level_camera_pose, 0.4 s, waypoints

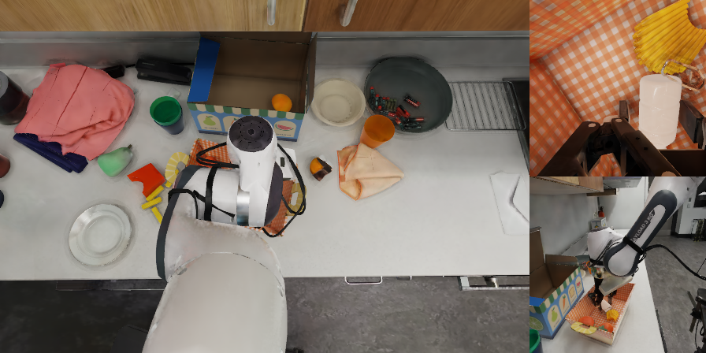R -21 774 218, 0 100 2, -72 -2 69, 52. Camera 795, 0 95 30, 100 -1 0
R495694304500600502428498569052

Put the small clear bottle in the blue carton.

R495693304500600502428498569046
